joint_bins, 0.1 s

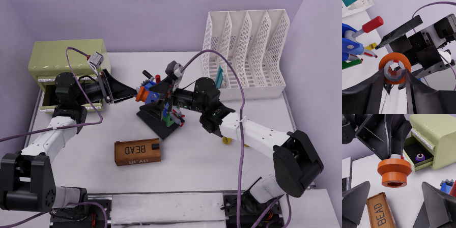R joints 39 85 55 31 -33 9, 293 59 281, 31 95 1, 94 -31 -15, 86. L joints -6 78 47 36 64 -68, 308 107 295, 34 -94 2, -41 -12 90, 32. Camera -165 16 952, 51 -4 -86, -4 -100 2

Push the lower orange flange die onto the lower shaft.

128 128 128 128 128 128 254 128 128 128 128 128 128 50
